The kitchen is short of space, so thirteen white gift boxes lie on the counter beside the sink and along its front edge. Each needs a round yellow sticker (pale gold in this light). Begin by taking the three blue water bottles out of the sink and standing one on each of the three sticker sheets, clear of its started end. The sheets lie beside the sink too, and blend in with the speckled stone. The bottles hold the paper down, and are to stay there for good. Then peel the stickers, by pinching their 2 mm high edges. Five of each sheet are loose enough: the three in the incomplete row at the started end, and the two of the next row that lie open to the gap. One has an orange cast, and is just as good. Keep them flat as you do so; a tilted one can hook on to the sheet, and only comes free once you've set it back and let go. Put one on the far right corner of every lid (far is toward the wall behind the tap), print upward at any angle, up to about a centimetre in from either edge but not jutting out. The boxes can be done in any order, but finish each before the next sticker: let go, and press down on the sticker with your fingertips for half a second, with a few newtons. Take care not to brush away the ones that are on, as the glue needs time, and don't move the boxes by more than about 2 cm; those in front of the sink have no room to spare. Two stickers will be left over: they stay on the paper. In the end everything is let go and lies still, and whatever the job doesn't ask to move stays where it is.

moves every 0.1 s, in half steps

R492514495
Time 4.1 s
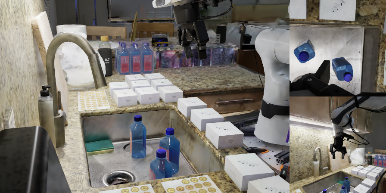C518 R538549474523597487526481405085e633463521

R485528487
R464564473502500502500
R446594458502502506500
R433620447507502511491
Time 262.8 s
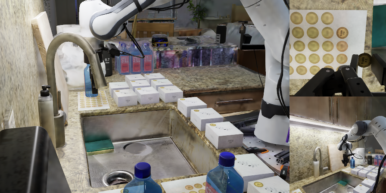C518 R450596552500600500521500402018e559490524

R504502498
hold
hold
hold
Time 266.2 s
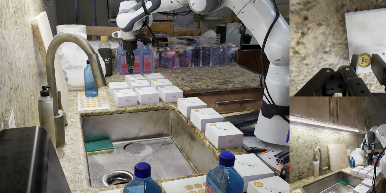C518 R482598642502600503520503402018e563503558

R479510494492496505490
R481518494492496505490
R484520497494498502490
R486520499494498502490
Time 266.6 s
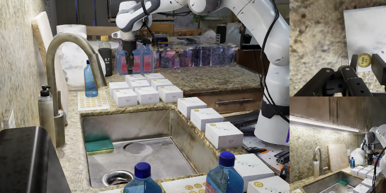C518 R481599641502600502520501402018e563504558

R486516499494498504490
R486514499494498504490
R486510499496498504490
R486508501496498504490
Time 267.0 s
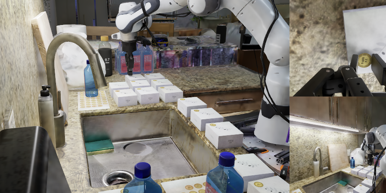C518 R481601641502600501520501402018e562505558

R486506501496498504490
R486506501496498504490
R486506501496498504490
R488506501
R492506503
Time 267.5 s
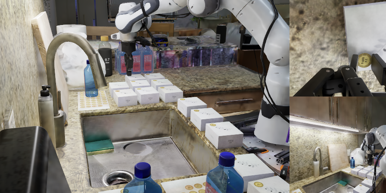C518 R480601641501600500521500402018e562506559

R496504502
hold
hold
R502496496
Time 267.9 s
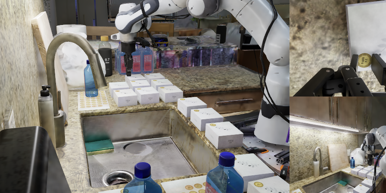C518 R479602642500600500521500402018e562507559

R502496496
R502498498
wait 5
R502500498
R502502500
hold
hold
R502502500500500500522
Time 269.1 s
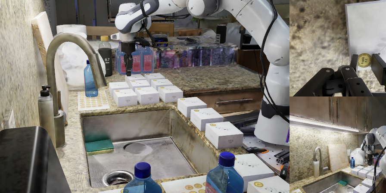C518 R479602641500600500521500402018e562507559

R502500500500500500522
R504488498500500500522
R508476495500500500513
R506472496
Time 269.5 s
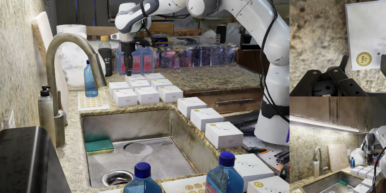C518 R479601641500600500521500402040e562507559

R504470498
R502478500500500500494
R500488504500500498494
R499498506500500498466
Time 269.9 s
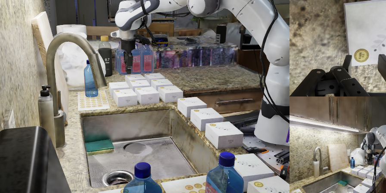C518 R479598641500600499521499402033e563506559

R497506508500500500471
R495512510502500500473
R495518510502500500483
R497522508502500500493
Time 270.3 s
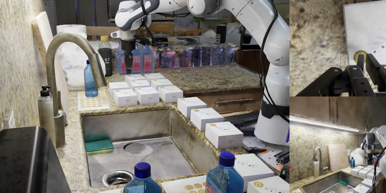C518 R480599641501600499521499402004e562506559

R497524506
R498524504
R497518506
R497514506
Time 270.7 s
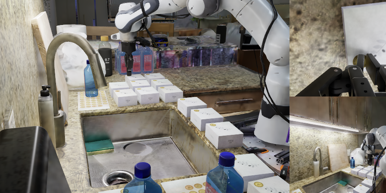C518 R480601641501600498521498402004e562507559

R495512506
R495512506
R495512506
R495512506
R497512506
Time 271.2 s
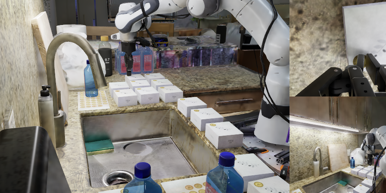C518 R480601641501600499521499402004e562507559

R498510504
R498510502
R500510500
R500510500
R500510500
R500510500
R500510500
R500510500
R500510500
R500510500
R502490496
R503470492
R502454452
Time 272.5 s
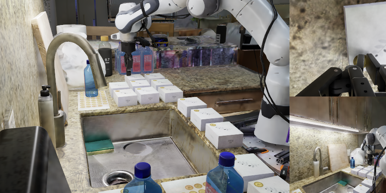C518 R479601641500600500521500402004e562506559

R501438412
R501438361500500498514
R504444325
R510456307500502496510
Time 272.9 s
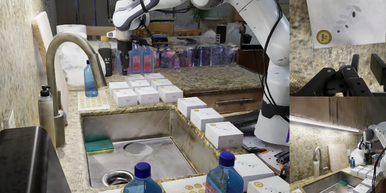C518 R475597625499600499522499403017e563497551

R520466304
R526472307502502496506
R529474313502504498508
R513474320502504498514
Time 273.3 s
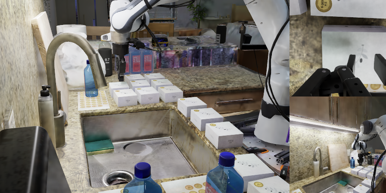C518 R472597596499600498523498403025e567487538

R498472328504504498507
R465472344504504498514
R436472359504504498507
R418494386504504498506
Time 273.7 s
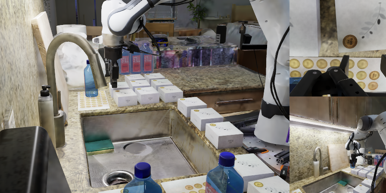C518 R467596572499600498522498403040e568483530

R408514411506504498500
R422552450506504496500
R438584479506504496500
R460584505506504496500
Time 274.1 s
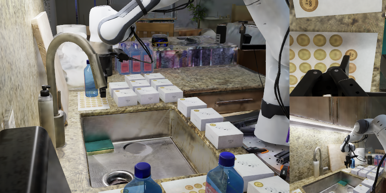C518 R456604557499600497523498403040e561489526

R473570516506504498500
R479534518506504498500
R483502515
R485482513
